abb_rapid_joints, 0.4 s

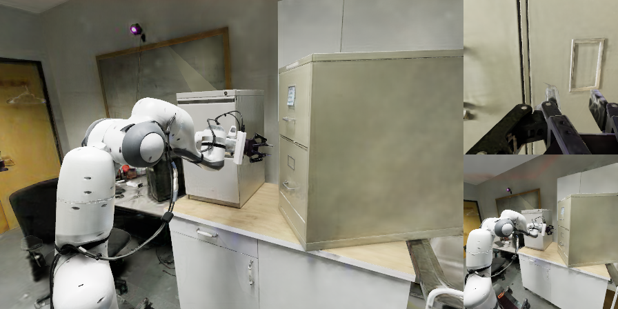R joints -21 12 23 -100 -97 127 20, 758 -149 399, 62 -76 -21, -11 18 -98, 39. Camera -173 -551 640, 81 54 -24, 54 -84 -5
MoveAbsJ [-21.1,12.2,23.5,-100.3,-97.4,127.0,19.8], vmax, fine, tool0;
g_MoveTo 39.3;

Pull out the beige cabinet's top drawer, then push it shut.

MoveAbsJ [-21.2,9.4,23.8,-92.4,-92.9,126.3,8.1], vmax, fine, tool0;
g_MoveTo 38.7;
